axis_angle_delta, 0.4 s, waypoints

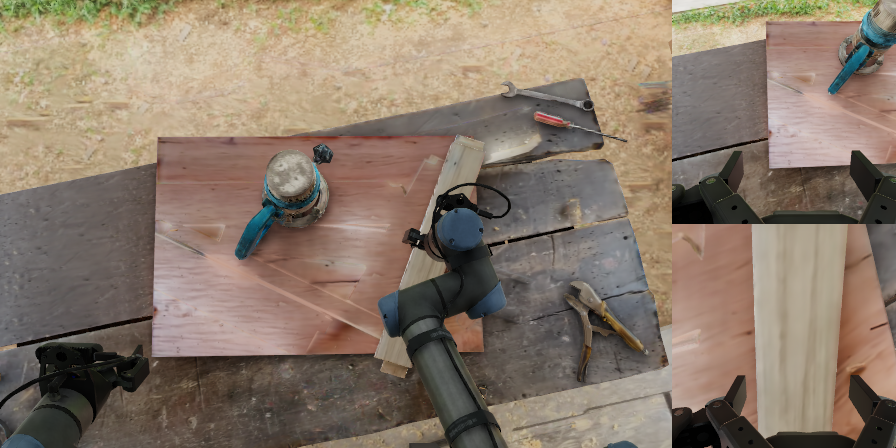R 588 -224 84, 0 0 -100, -34 -94 0, 88. L 377 362 406, 47 -3 -88, -1 -100 2, 87. Camera 406 -6 1457, 17 0 -98, 1 -100 0

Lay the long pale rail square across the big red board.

right position: 0.1 0.1 -0.4; rotation: -0.24 0.33 -0.91 0.6
left position: 11.3 -2.1 -10.1; rotation: 0.09 0.11 -0.99 17.2
